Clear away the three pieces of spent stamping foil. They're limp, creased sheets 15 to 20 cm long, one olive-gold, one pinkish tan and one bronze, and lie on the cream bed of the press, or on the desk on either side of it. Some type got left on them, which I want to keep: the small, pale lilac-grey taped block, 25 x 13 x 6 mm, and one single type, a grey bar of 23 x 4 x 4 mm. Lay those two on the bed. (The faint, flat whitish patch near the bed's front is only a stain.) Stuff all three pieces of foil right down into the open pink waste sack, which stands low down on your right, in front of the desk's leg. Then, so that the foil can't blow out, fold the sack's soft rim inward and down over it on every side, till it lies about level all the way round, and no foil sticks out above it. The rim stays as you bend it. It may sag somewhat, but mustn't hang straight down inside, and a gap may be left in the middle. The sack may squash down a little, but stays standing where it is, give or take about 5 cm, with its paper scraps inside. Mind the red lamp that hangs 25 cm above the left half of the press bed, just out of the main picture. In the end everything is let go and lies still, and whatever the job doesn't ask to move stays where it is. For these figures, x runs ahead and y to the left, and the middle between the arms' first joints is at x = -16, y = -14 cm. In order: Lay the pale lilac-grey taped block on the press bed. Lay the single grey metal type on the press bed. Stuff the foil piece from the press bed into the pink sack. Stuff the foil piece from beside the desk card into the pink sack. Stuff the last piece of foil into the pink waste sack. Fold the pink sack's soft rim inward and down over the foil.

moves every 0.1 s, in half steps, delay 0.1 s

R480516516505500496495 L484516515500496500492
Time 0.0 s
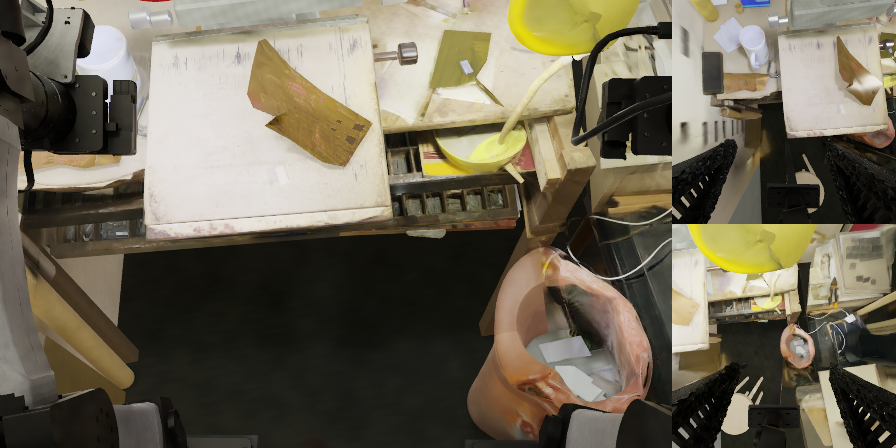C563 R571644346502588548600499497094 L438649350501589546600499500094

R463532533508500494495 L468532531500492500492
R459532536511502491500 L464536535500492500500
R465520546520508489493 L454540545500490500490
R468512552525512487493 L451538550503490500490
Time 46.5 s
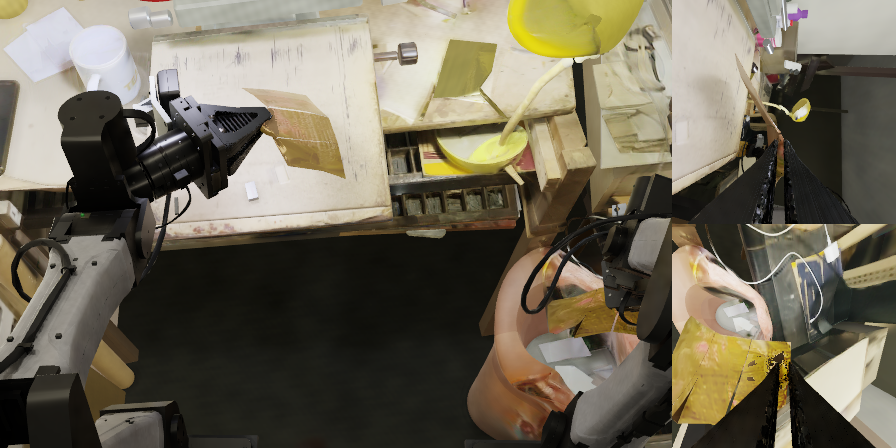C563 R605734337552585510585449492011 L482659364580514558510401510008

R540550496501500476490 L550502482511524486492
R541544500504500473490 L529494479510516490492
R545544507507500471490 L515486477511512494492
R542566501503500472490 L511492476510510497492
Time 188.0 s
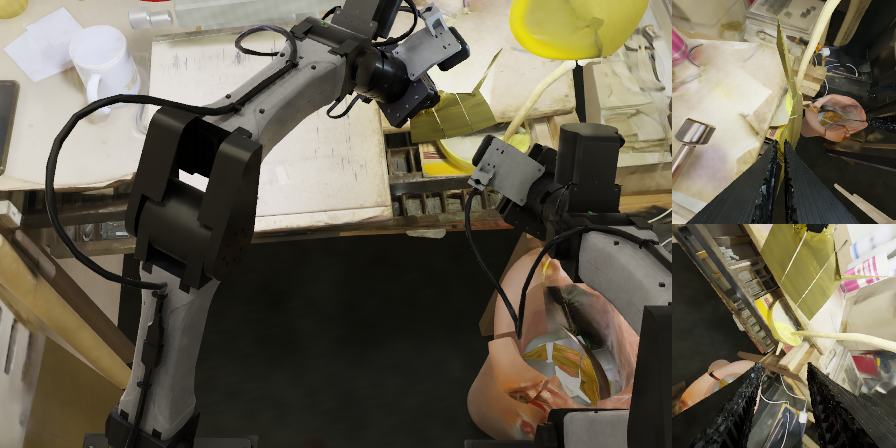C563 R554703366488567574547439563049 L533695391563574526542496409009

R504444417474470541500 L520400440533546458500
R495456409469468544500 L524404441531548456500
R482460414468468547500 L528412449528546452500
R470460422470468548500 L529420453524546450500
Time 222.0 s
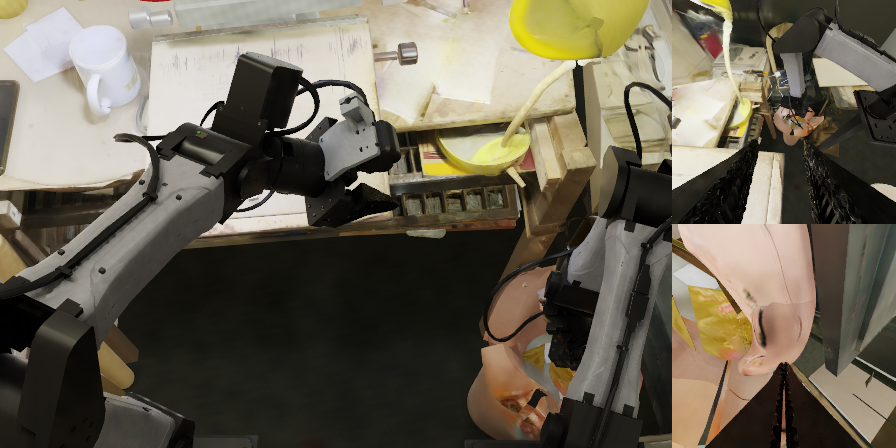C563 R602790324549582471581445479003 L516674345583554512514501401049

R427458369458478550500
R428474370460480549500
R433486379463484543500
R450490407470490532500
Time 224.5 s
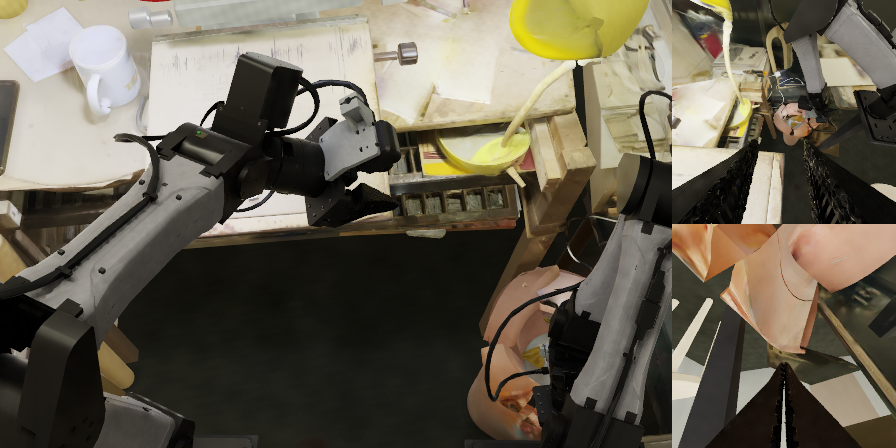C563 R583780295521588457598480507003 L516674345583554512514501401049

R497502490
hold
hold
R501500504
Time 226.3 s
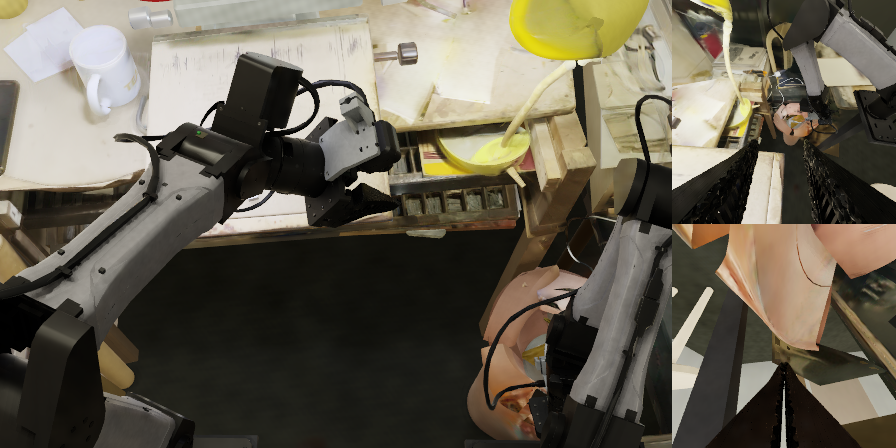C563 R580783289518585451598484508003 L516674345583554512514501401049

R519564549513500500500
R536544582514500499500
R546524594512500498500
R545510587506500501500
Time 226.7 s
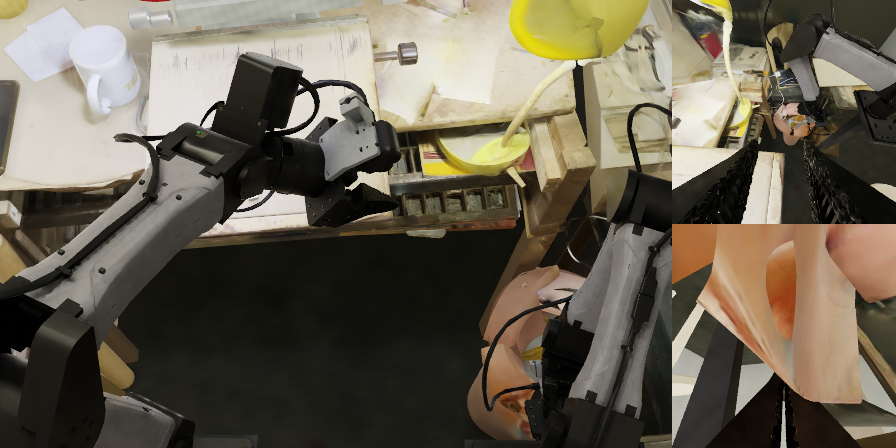C563 R582792294518586453598484509003 L516674345583554512514501401049

R542502574
R541502570
R540512568
R538524562
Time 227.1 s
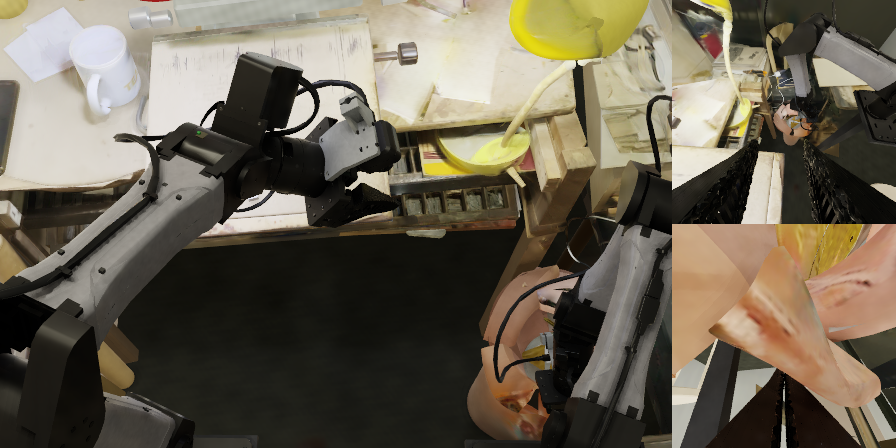C563 R588795306517588455598485508003 L516674345583554512514501401049

R534538547
R528550531493498501500
R516538510493498501500
R509534498
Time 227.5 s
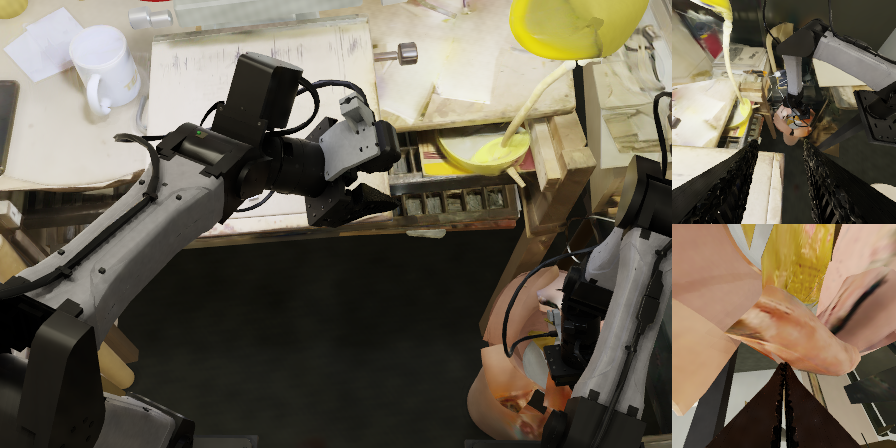C563 R594799317518587455598484509003 L516674345583554512514501401049

R493496488500500503500
R483466485503500503500
R457456491512492506500
R439452517527486504500
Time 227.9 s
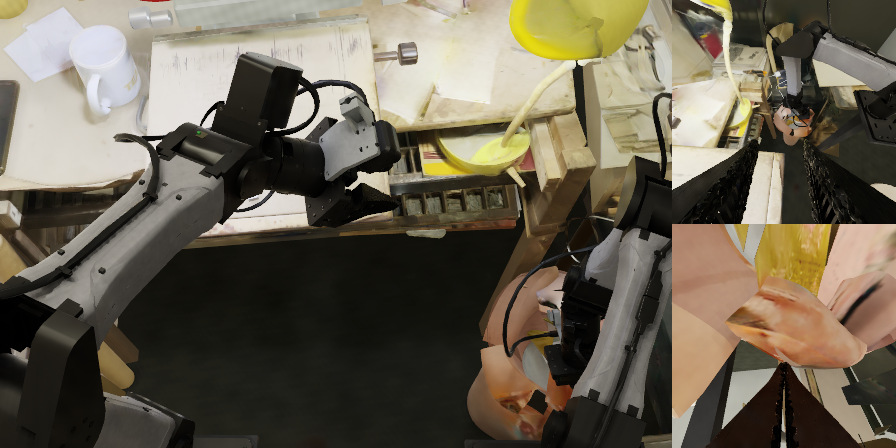C563 R593798314518586452598486510003 L516674345583554512514501401049

R450468556540484501500
R451476582551484499500
R447478584555488501500
R450478575551490499500
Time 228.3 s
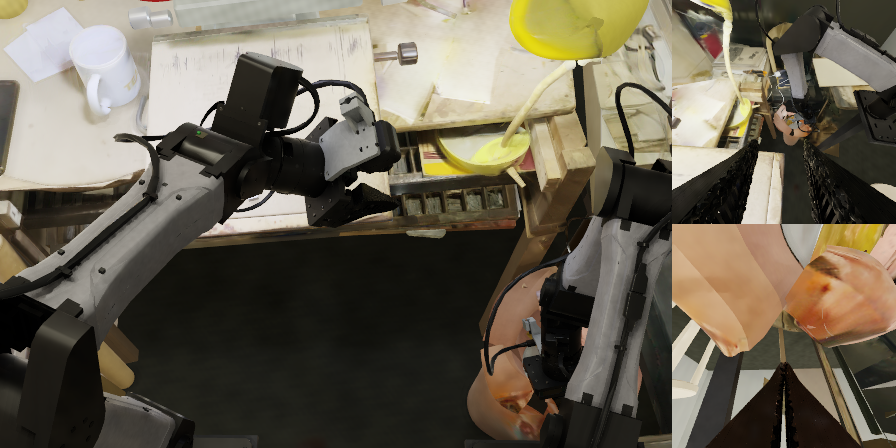C563 R582790311519590460597488520003 L516674345583554512514501401049

R440478575552490501500
R434480580557490503500
R441482576552492504500
R432492571555492507500
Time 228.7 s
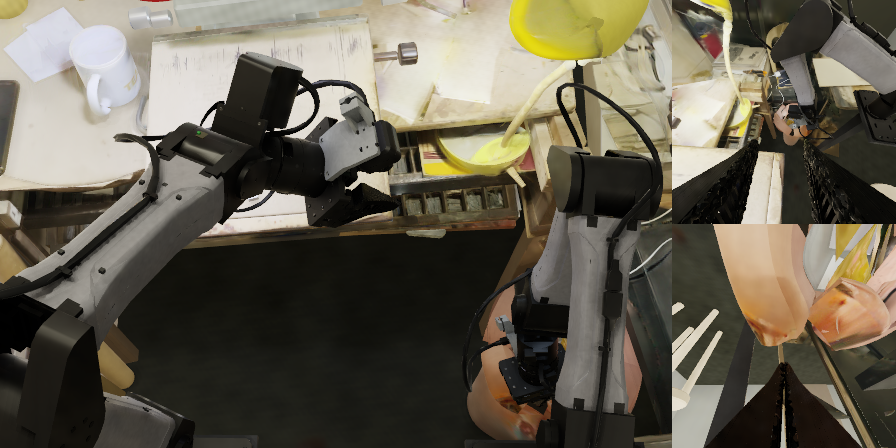C563 R572786312521595476595486529003 L516674345583554512514501401049

R425502569559492509500
R435502563553494508500
R431518551553492511500
R429536540553494511500
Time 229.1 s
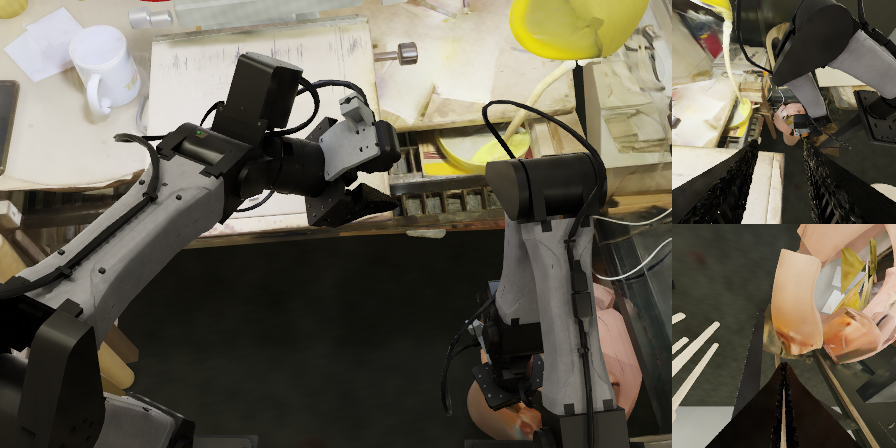C563 R562786315521598495592483536003 L516674345583554512514501401049

R437534528546494512500
R447546536540498511500
R456558554540504511500
R464556558536506512500
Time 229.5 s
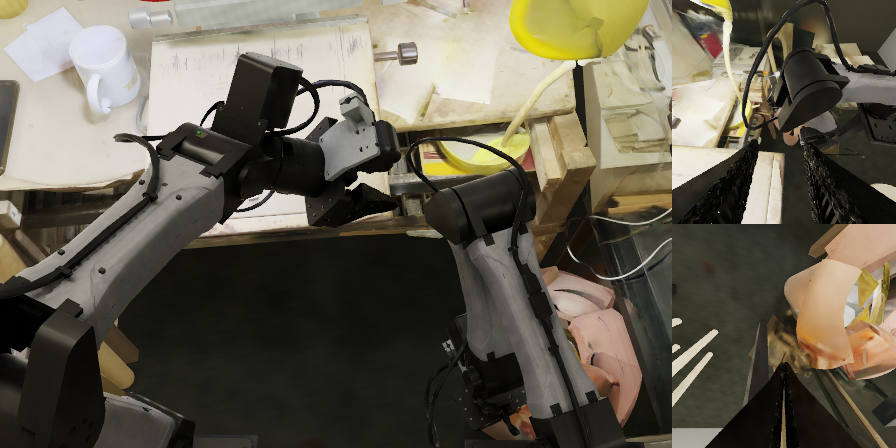C563 R555793311519598506589480541003 L516674345583554512514501401049

R473562556530506509500
R480566558528506508500
R484564557523506507500
R495558551521504506500
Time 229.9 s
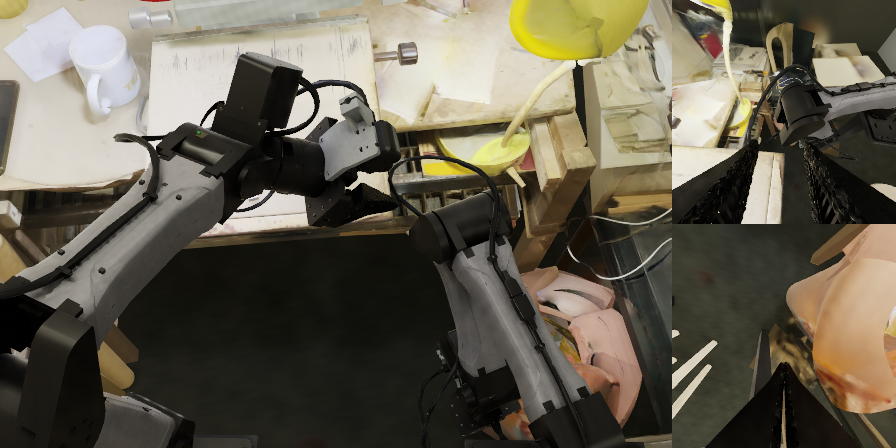C563 R553803312517598511590480539003 L516674345583554512514501401049

R503552552519504505500
R517538559518504503500
R527518561517500505500
R531504563515498503500
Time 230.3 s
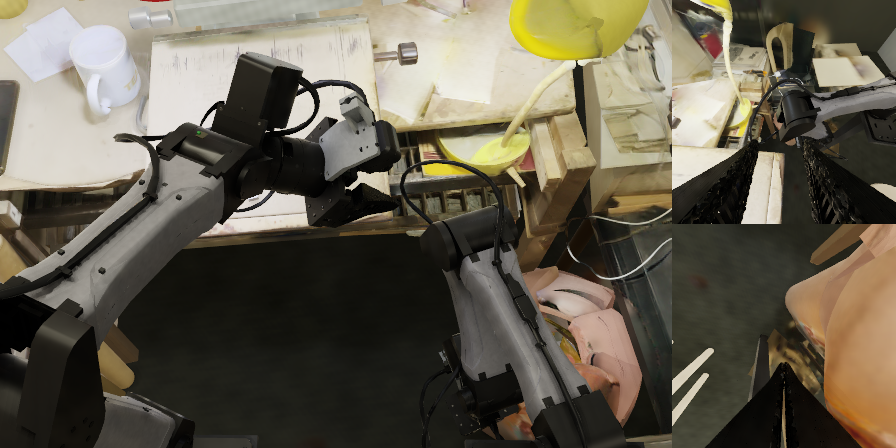C563 R555812314516598513591480536003 L516674345583554512514501401049

R530502566515494503500
R527502571517492505500
R529500574517492505500
R516498567517492505500
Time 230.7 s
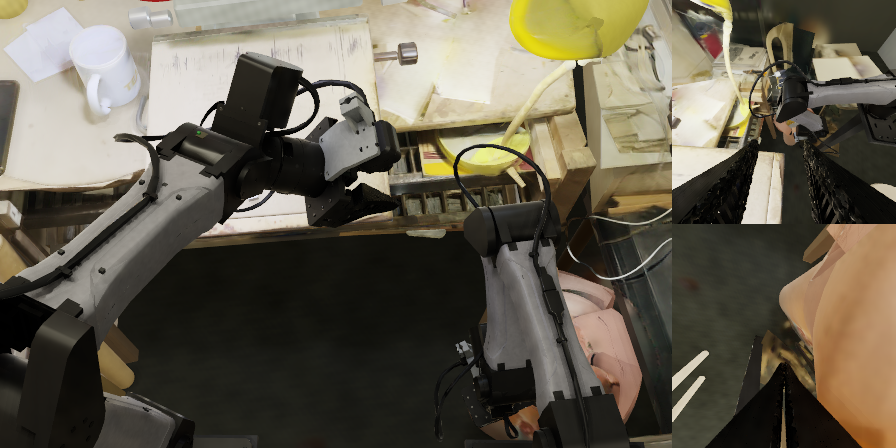C563 R562814318517598512592480534003 L516674345583554512514501401049

R504494561517490505500
R477470545515492503500
R460446533517494502500
R458410531510498515500
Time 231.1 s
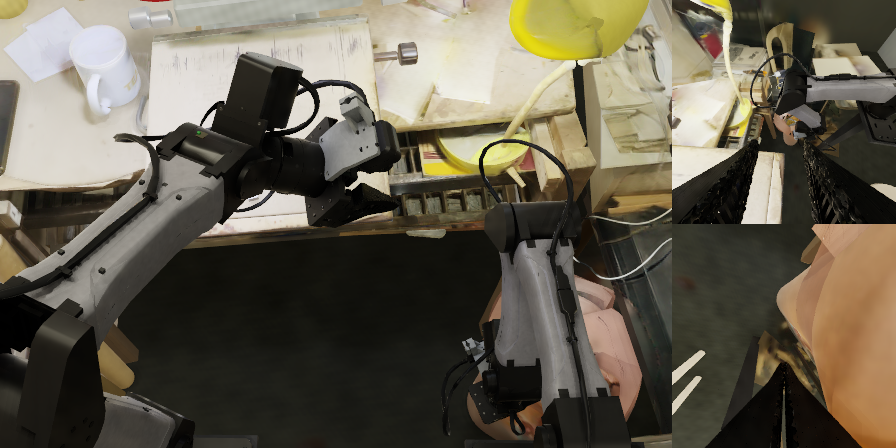C563 R564813318516598512591480537003 L516674345583554512514501401049

R468386537504506527500
R486388553502514534500
R492400550498510538500
R499426534490502542500
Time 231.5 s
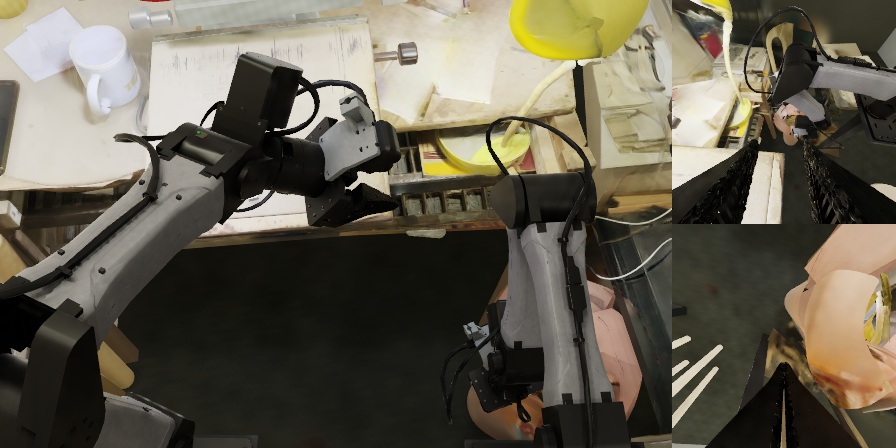C563 R561796321508599511593489534003 L516674345583554512514501401049

R504440515481496544500
R509450511477494547500
R511452522478492549500
R499464521486490537500
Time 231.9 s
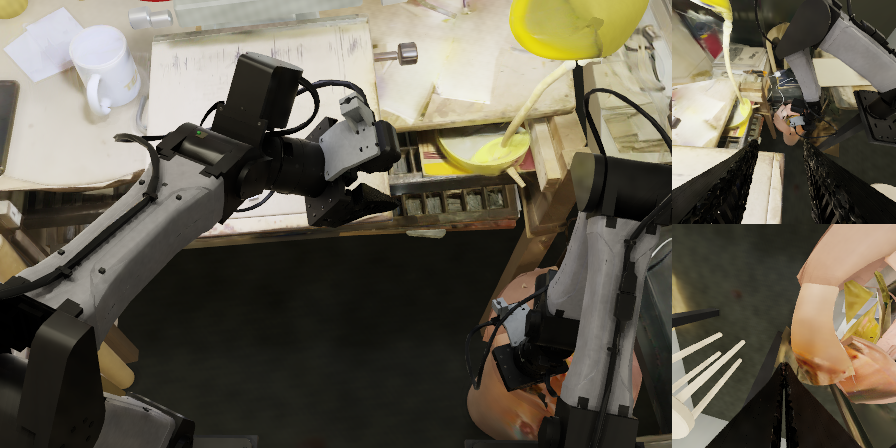C563 R565787324489599501595510529003 L516674345583554512514501401049

R489472512495490525500
R479480499497490515500
R483484504500494510500
R490486516506496508500
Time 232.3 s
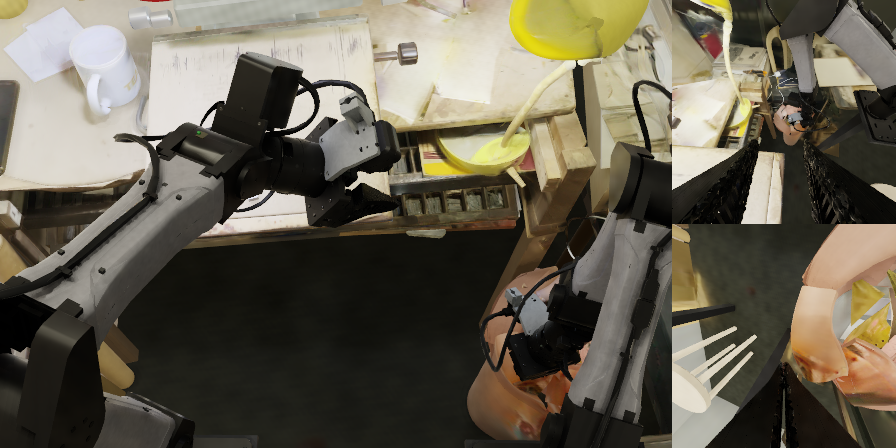C563 R566785324479598494593521530003 L516674345583554512514501401049

R492488522508496506500
R495490522508498504500
R498492520507498502500
R500496513
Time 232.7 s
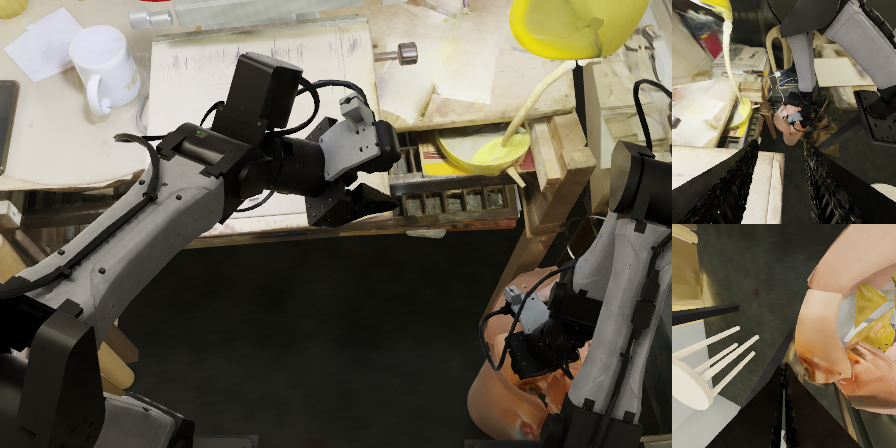C563 R565783325477597495592524531003 L516674345583554512514501401049

R501498507
R501500504
R503500503
R503500503
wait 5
R503532503
R503562503
R502560499
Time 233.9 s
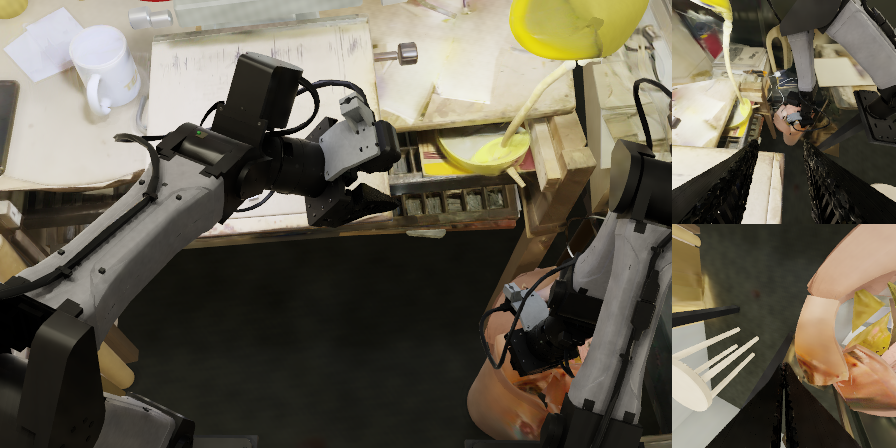C563 R565784327476597497592524532003 L516674345583554512514501401049

R500574490
R501580492
R522572505
R542550520
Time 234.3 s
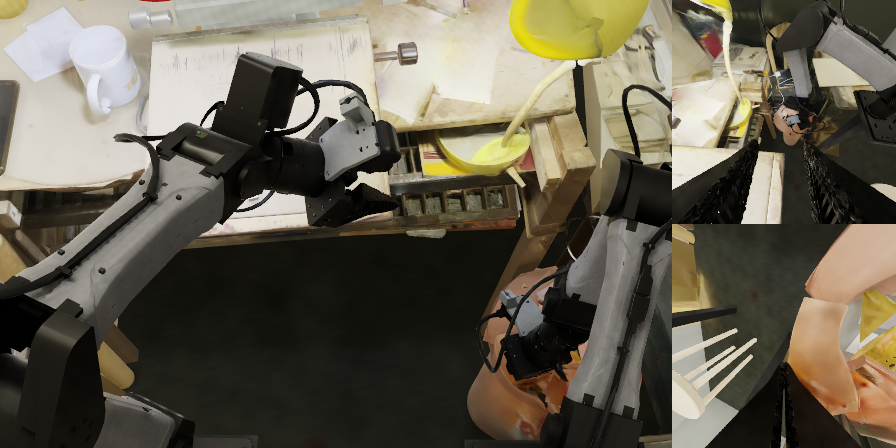C563 R565793327476597496592524532003 L516674345583554512514501401049

R556536527
R555540514
R542558494488498502500
R526574471484498503500
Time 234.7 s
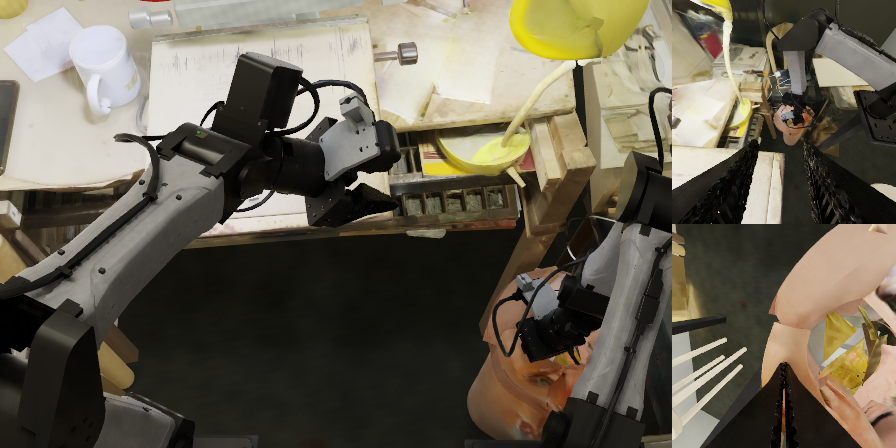C563 R575798339478597504592520533003 L516674345583554512514501401049

R513584456483498504500
R505584449481498505500
R498564447483498504500
R493542447483498504500
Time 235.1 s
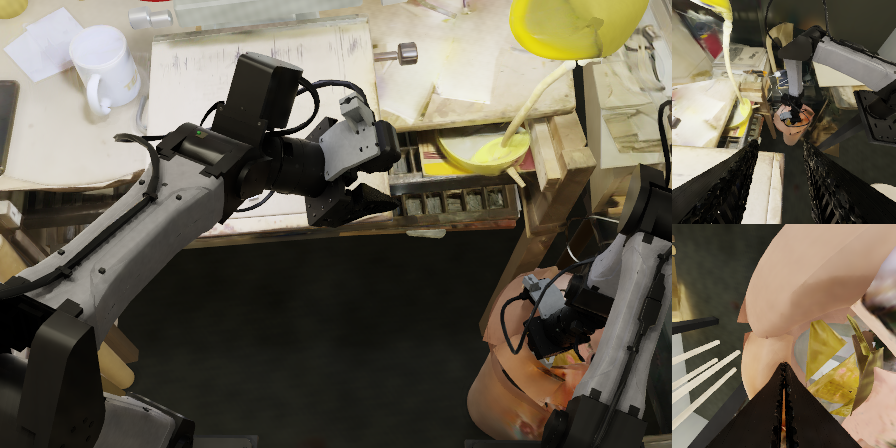C563 R579807341477597503592520534003 L516674345583554512514501401049

R494488448486502501500
R498448453487504500500
R502404462498512494500
R516374485508518488500
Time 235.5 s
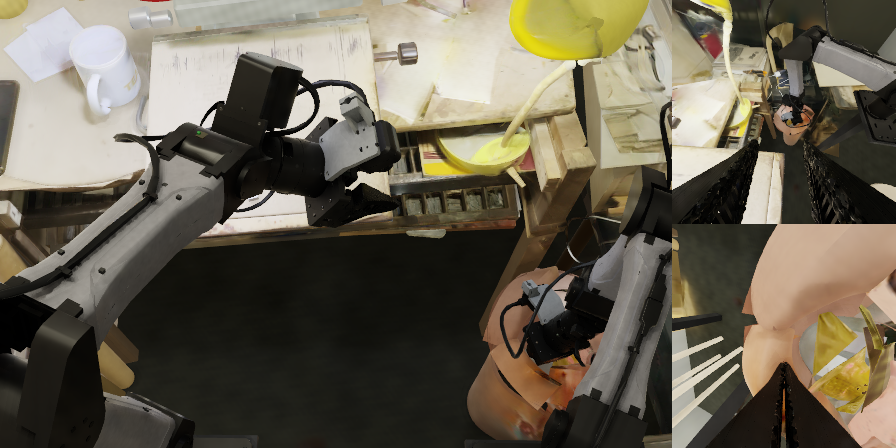C563 R577804337475597500591523533003 L516674345583554512514501401049

R535366502522524482511
R553370514528528477511
R565376504531530478527
R571380496528530477521
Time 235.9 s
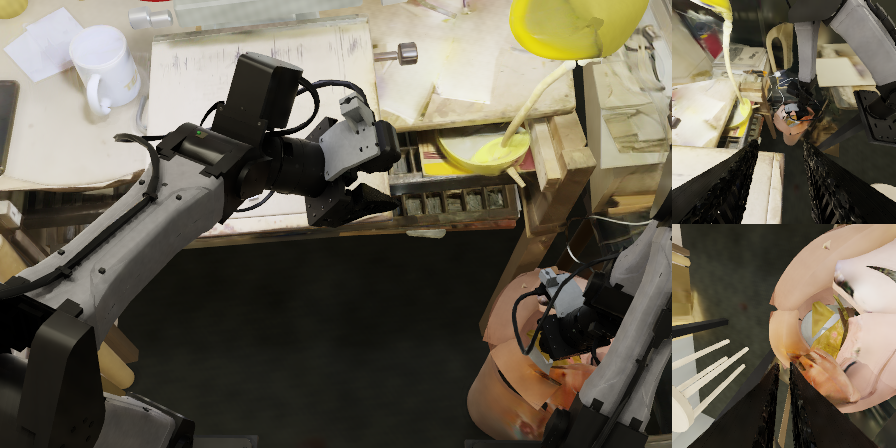C563 R579780334480598510595517527019 L516674345583554512514501401049

R575382491528530477532
R575382488528528477522
R567394487525524480525
R558406486522520482515
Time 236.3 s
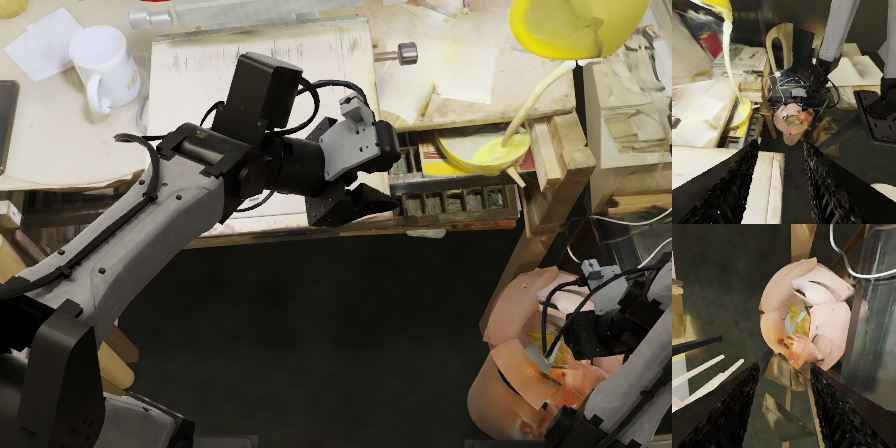C563 R587762332490597524599506515055 L516674345583554512514501401049

R533448486511510491508
R509482485
R494506487497500505500
R493510488497500505500
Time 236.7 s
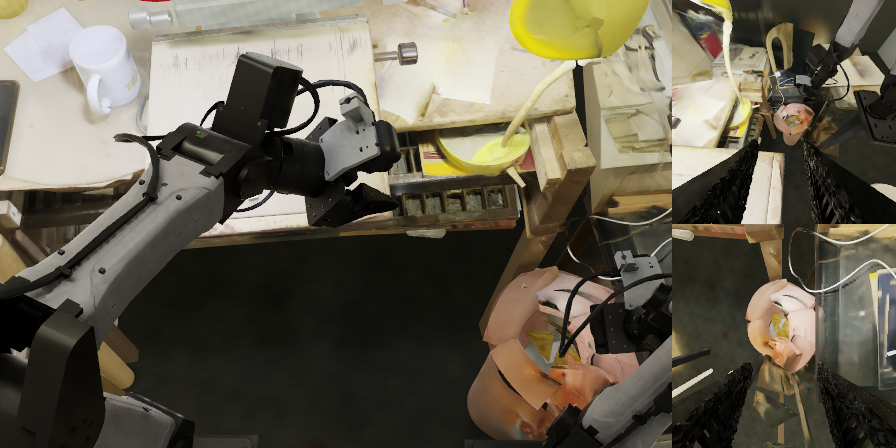C563 R595749332502594535600496507070 L516674345583554512514501401049

R497508490
R499508493
R499508493
R498508494
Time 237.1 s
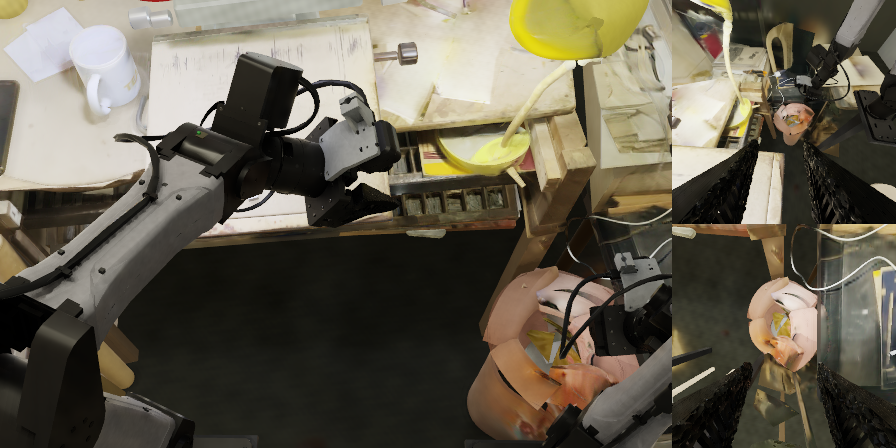C563 R595749331500594534600497508070 L516674345583554512514501401049

R496508495
R496506495
R497504497
hold
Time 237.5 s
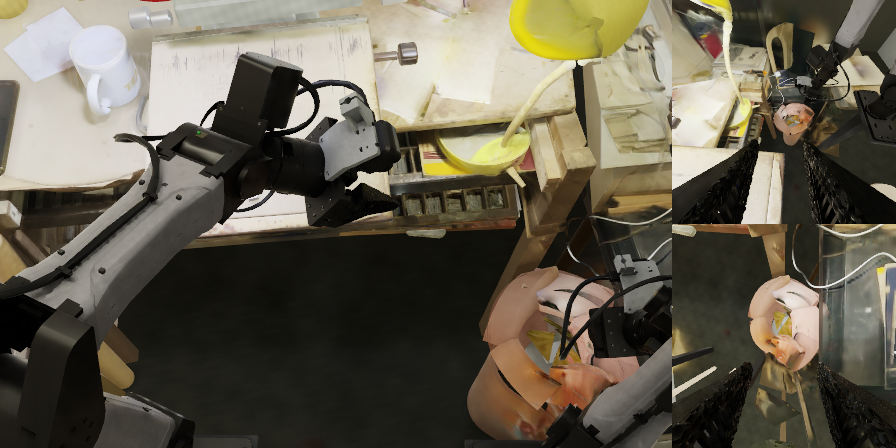C563 R595750331499594533600498508070 L516674345583554512514501401049

hold
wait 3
R506530495494500492478
R514558489487498487478
R518558490487498485488
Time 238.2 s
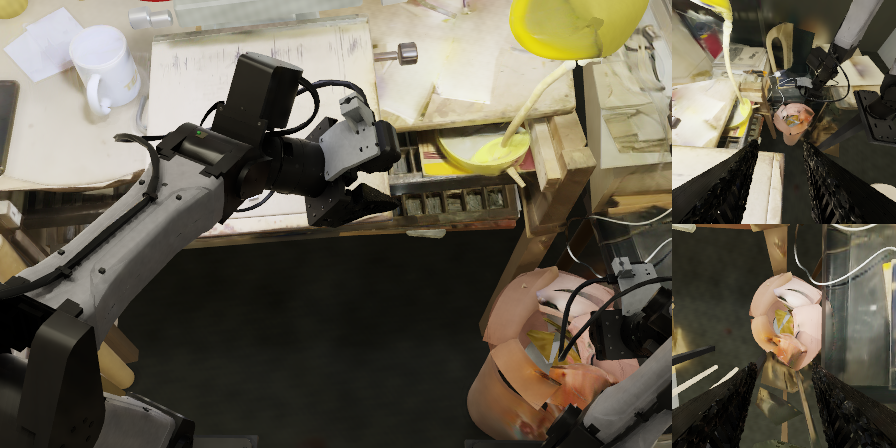C563 R594751330498595532600499508060 L516674345583554512514501401049

R536558497487498475477
R550558511491496466478
R554572510488494463489
R560576510487494462480
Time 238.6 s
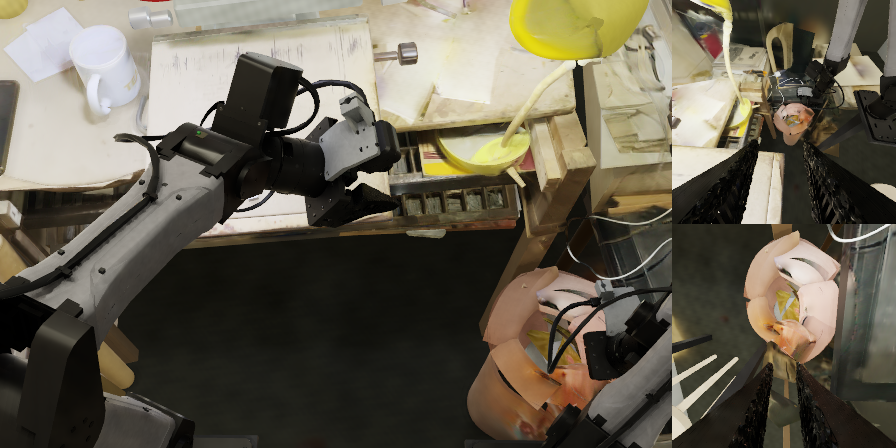C563 R592765323500598520600499509027 L516674345583554512514501401049

R565574514487494459480
R567574515487494456492
R561574512490494459500
R557574510491496464500
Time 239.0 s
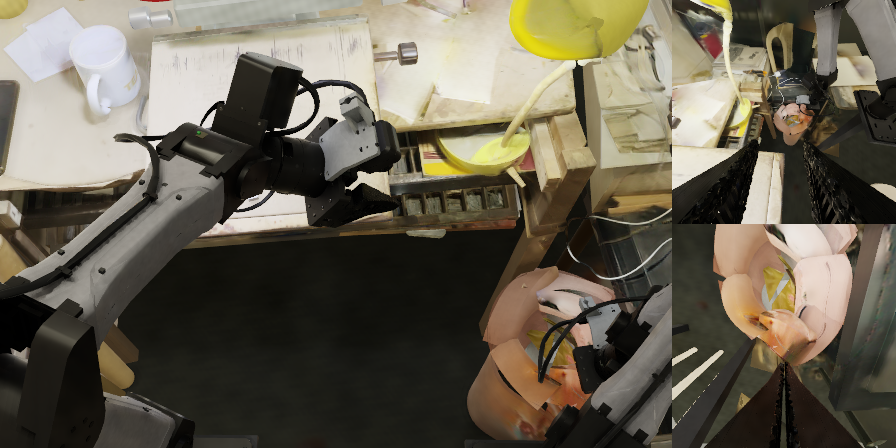C563 R595780321509599510599490513004 L516674345583554512514501401049

R556572509493496467500
R553568514497496471500
R545566515499498477500
R540558517502498480500
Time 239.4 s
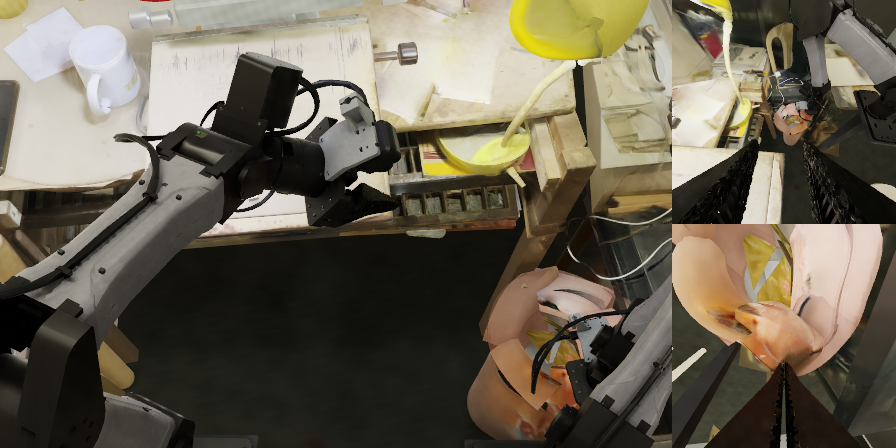C563 R599794319517598505597483515004 L516674345583554512514501401049

R534552516502498483500
R530528517502498483500
R524512511501500486500
R522502508500500487500
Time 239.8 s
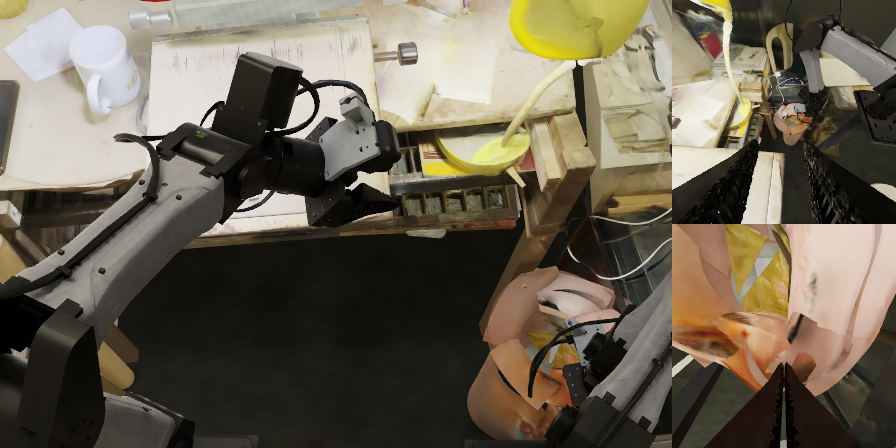C563 R601802321520598507597480516004 L516674345583554512514501401049

R522502508500500487500
R516466510503494495500
R510432512508486501500
R481424521514480507500
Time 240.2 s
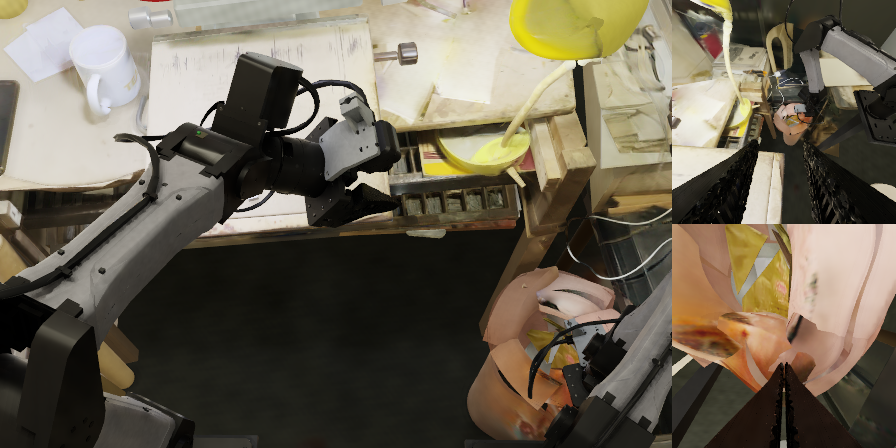C563 R600801320519598507596480518004 L516674345583554512514501401049

R460430540520478512500
R448452550521478514500
R431468551520478515500
R426472555523478515500
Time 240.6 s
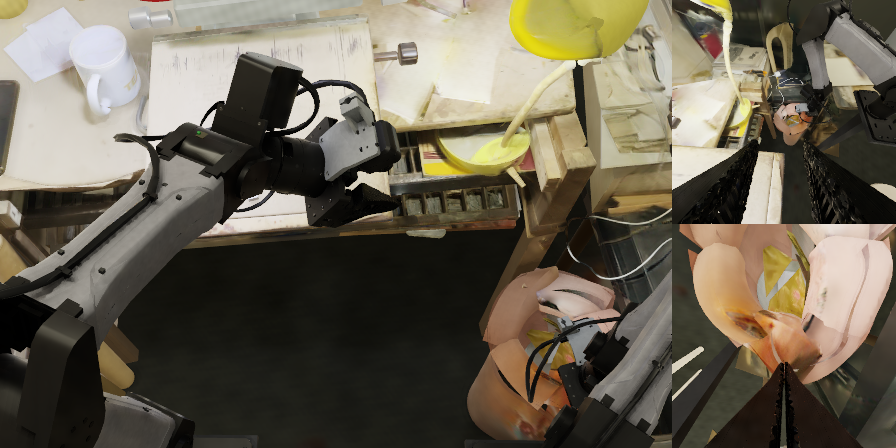C563 R593793320511599512596486526004 L516674345583554512514501401049

R426474561524480514500
R424484562525484515500
R423494560524488517500
R437500549520494515500
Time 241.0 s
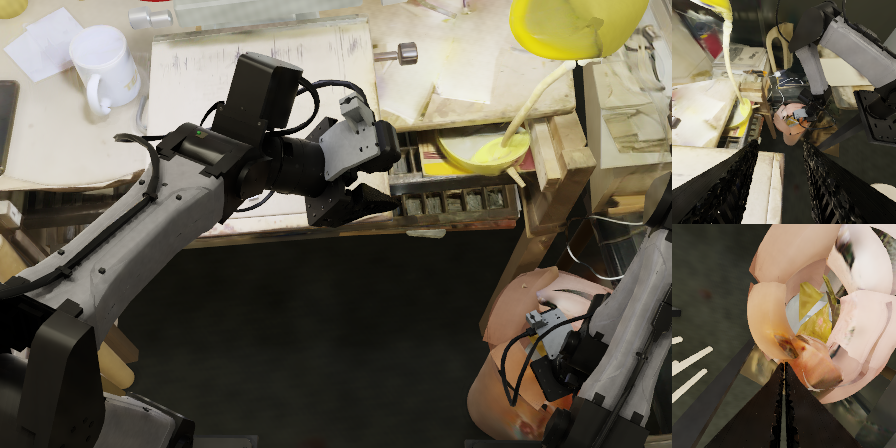C563 R581791325502598520592490538004 L516674345583554512514501401049

R451528532514500511500
R467550527509504508500
R491560533508506504500
R509556539510504502500
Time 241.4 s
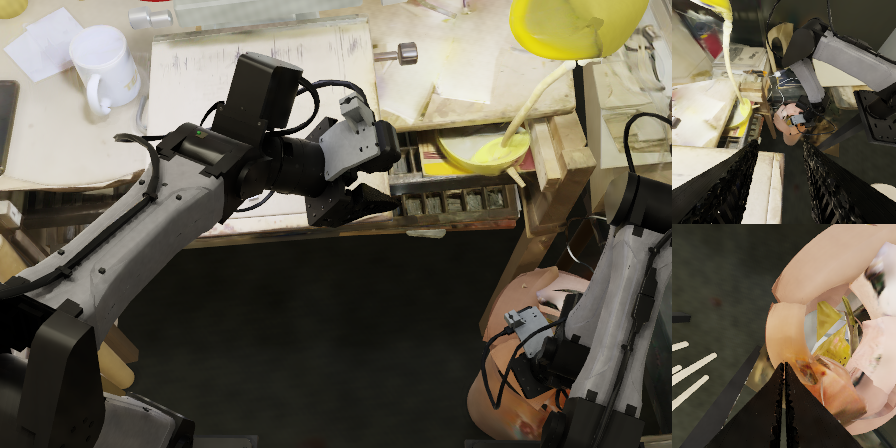C563 R573797327496597523591494541004 L516674345583554512514501401049

R520548540511504501500
R517548533507504502500
R514532520
R518522506
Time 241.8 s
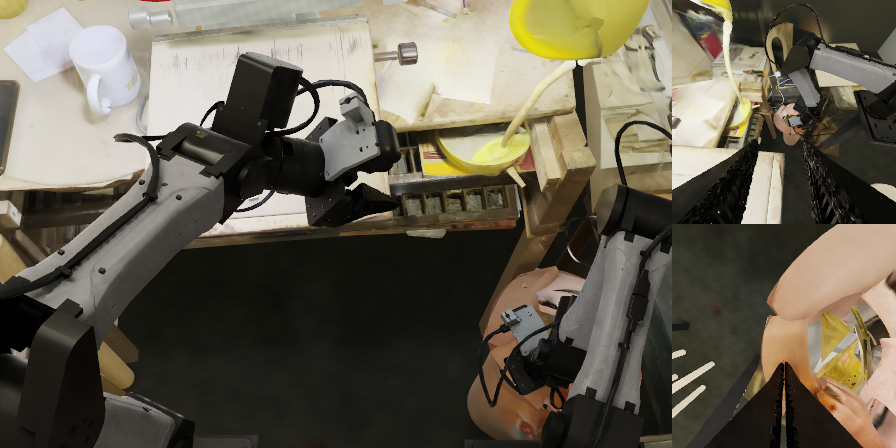C563 R572804332492596527591496541004 L516674345583554512514501401049

R524514501497504490500
R527512498497504490500
R523482497502498490500
R520452496508492494500
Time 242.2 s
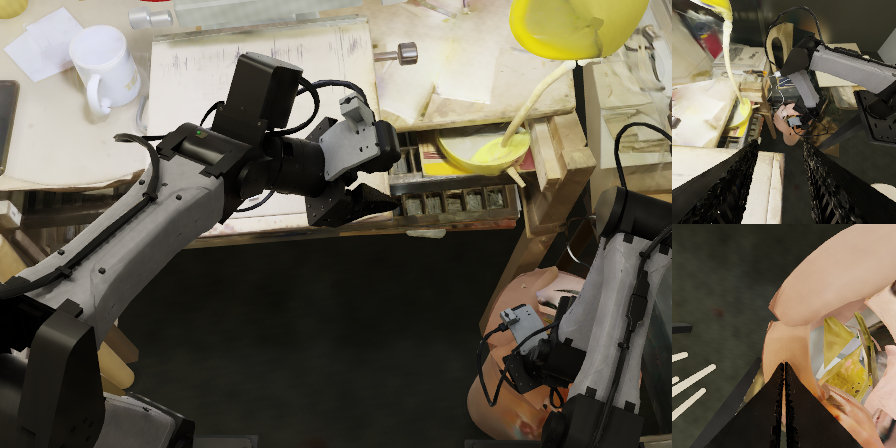C563 R572805333490595529591497542004 L516674345583554512514501401049

R518428519516484497500
R513410551523476502500
R513422601532470505500
R505440617530470509500
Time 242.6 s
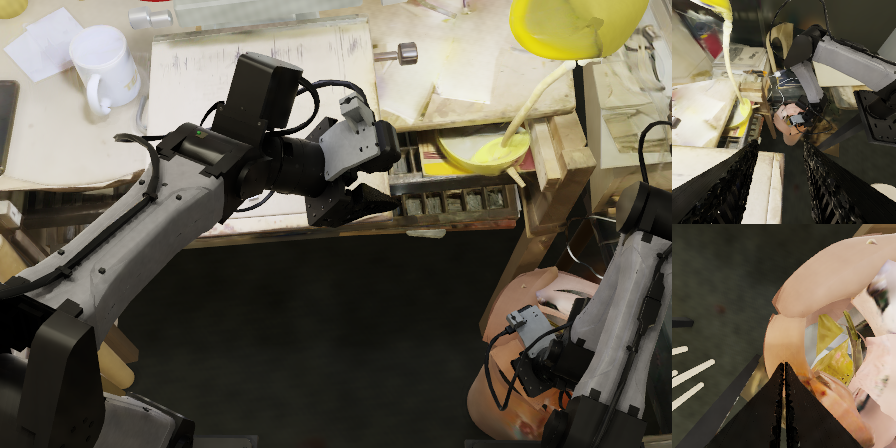C563 R574797333489594532588494547004 L516674345583554512514501401049

R496462599522474511500
R489478591516474513500
R490482596517474515500
R490480583514478511500
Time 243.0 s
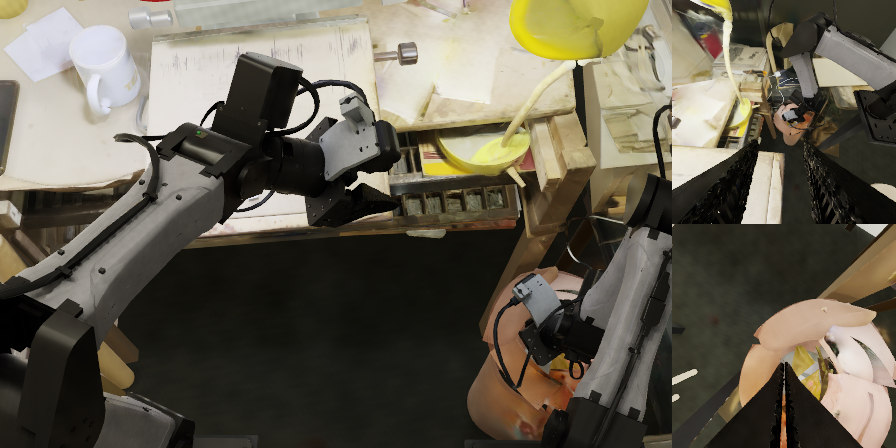C563 R576794347482589541583491556004 L516674345583554512514501401049

R488502561510484510500
R483526537504488507500
R487552519501492507500
R489570499498494507500
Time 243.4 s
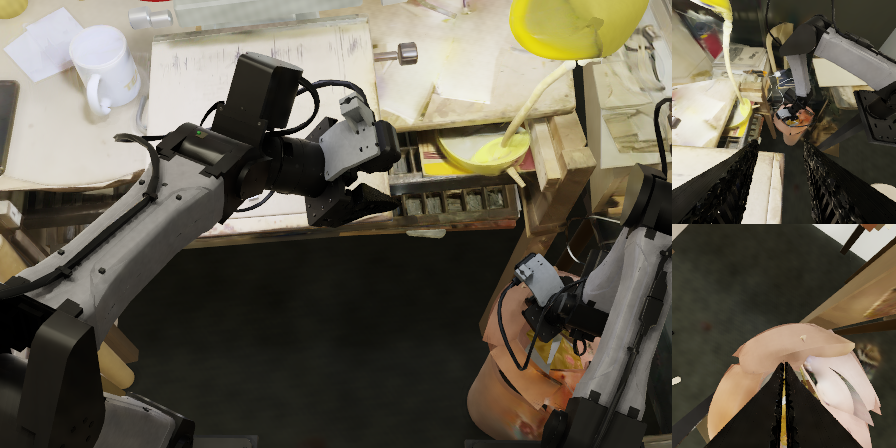C563 R577796357479586546579488560004 L516674345583554512514501401049

R484550487496494508500
R486522493498496507500
R489498506501496507500
R494494512502496506500
